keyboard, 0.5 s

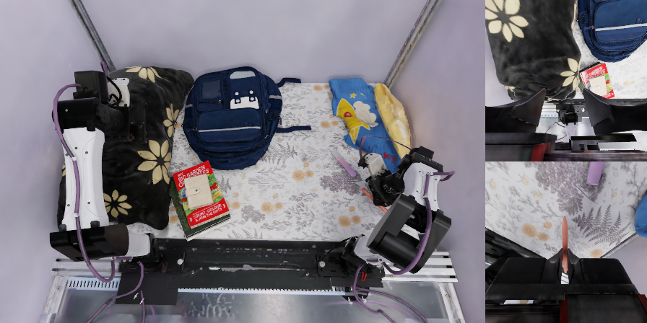R 417 877 367, -21 95 24, 80 2 60, 9. L -321 649 464, 1 83 56, 100 1 -2, 83. Camera 946, -1 86 51, 100 2 0

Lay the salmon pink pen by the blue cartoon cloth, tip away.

R> a44 f1 w51 e11 x9
